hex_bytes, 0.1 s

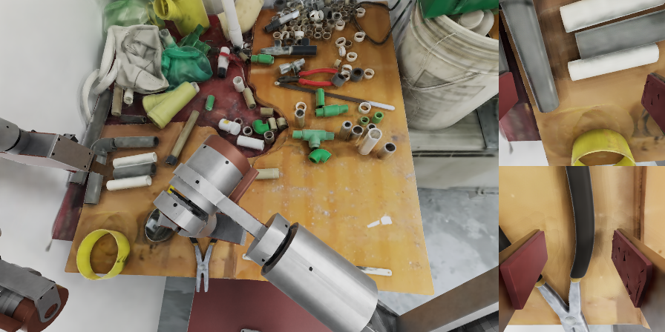R -163 566 63, -14 99 5, 96 15 -22, 45. L -452 483 193, 2 100 3, 99 -1 -16, 84. Camera 589, -14 93 35, 99 15 0

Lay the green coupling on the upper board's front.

81C7F67A9800800800792800800800800800800000
